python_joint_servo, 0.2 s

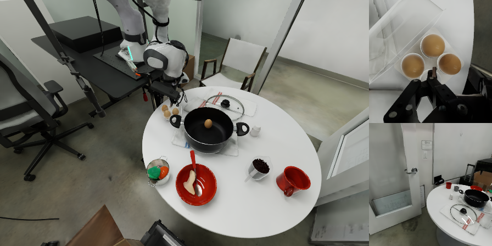R joints -13 42 -9 -145 -52 176 -74, 303 -110 75, -21 -12 -97, -94 -25 23, 53. Camera 775 -556 631, -40 53 -75, 79 61 1
arm.servo_j([-0.223, 0.735, -0.162, -2.523, -0.901, 3.068, -1.291])
arm.gripper.move(0.053)

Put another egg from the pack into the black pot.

arm.servo_j([-0.185, 0.813, -0.205, -2.487, -0.919, 3.122, -1.261])
